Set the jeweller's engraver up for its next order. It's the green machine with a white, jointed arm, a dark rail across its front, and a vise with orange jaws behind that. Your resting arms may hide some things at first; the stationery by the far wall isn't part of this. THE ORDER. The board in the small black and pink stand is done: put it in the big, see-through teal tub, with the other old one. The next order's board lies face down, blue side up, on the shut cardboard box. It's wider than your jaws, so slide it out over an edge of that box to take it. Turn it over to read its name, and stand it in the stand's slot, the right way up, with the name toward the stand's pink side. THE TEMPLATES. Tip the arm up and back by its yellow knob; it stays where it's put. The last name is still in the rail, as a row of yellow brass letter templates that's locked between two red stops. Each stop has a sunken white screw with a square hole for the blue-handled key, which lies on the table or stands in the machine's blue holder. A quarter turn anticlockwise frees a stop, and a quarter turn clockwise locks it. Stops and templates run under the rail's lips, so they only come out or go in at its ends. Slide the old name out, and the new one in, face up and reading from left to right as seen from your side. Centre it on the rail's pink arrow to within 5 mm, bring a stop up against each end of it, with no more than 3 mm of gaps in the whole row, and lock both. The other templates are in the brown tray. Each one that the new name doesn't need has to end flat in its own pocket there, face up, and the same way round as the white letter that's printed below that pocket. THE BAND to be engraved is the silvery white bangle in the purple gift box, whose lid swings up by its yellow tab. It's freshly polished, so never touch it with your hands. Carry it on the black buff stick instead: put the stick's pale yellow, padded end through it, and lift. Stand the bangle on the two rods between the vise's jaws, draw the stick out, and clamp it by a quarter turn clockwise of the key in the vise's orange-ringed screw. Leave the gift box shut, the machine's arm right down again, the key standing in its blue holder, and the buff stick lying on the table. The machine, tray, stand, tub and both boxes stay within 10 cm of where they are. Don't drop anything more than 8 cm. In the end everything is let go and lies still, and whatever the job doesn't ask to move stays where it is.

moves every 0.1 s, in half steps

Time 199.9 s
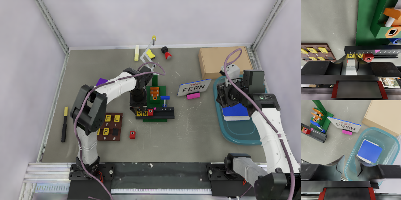C561 R573691358469570564590500543039 L482729359501600499600499498026

L504500501
L504500501500500498514
L504498501500500498510
L504500501500500498508
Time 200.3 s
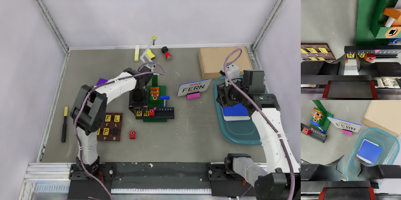C561 R573691358469570564590500543039 L482729359501600499600499499036

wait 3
L502498500
L502494500
L500482500
L500468500
L496454499
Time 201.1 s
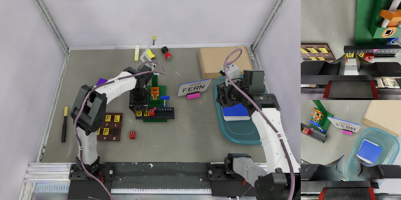C561 R573691358469570564590500543039 L483728360501600500600499499035

L491446496
L469458490
L450468487
L414486489
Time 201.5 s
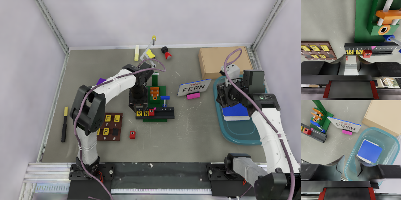C561 R573691358469570564590500543039 L482724360501600500600499499035

L382496487
L347512486500504502500
L333520491502508500500
L330526494504512499500
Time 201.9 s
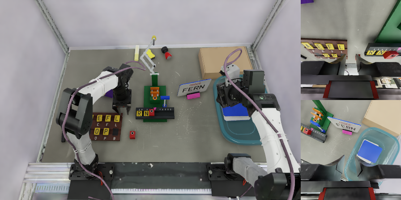C561 R573691358469570564590500543039 L460727358500600496600500503035

L334528497506514500500
L356524499508518500500
L374520499508518500500
L405514499508518500500
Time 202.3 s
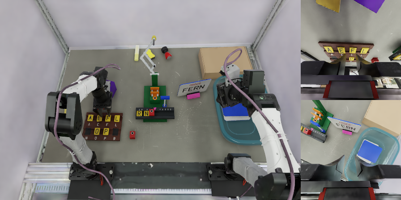C561 R573691358469570564590500543039 L438732359501600497600499503035

L427510496506518500500
L452504492506516501500
L469500490504512501500
L482496489504510501500
